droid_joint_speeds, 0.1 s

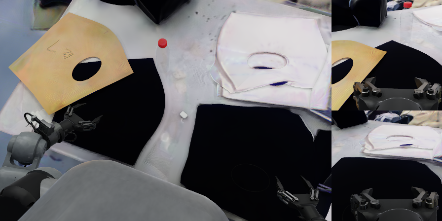R joints 84 -73 -86 116 4 -30 -79, 304 -456 170, 76 30 -58, 38 -92 2, 89. L joints 116 -69 -72 -136 -23 34 32, 298 336 164, 79 -20 -58, -26 -97 -1, 89. Camera 111 -46 1021, 31 11 -94, 34 -94 0

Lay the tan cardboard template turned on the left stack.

[0.00, 0.00, 0.00, 0.00, 0.00, 0.00, 0.00, 0.00, -0.03, -0.07, -0.13, 0.15, -0.23, 0.00, 0.09, 0.44]
